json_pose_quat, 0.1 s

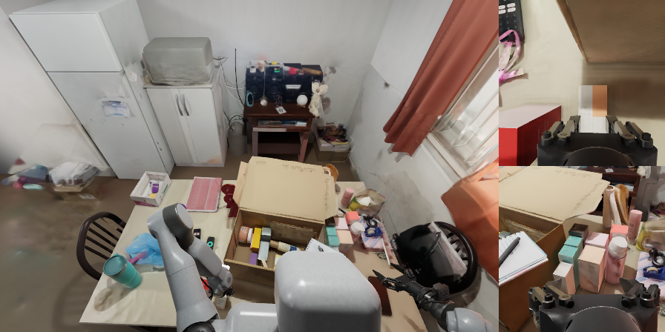R 294 -456 305, 75 30 -60, 36 -93 -2, 89. L 240 236 30, 11 6 -99, -15 -99 -8, 36. Camera -67 71 1271, 70 4 -72, 5 -100 -2
{"right": {"position": [0.294, -0.456, 0.305], "rotation": [0.090, -0.879, -0.159, -0.440], "gripper": 0.089}, "left": {"position": [0.240, 0.236, 0.030], "rotation": [0.036, -0.995, 0.076, -0.053], "gripper": 0.036}}

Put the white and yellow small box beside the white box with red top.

{"left": {"position": [0.241, 0.236, 0.031], "gripper": 0.059}}
